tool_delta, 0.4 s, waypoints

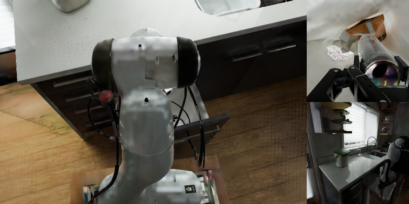R 0 1083 424, 2 100 -6, -100 3 8, 54. Camera 855, 0 91 41, 100 0 0

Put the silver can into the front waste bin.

R485515600499499500499
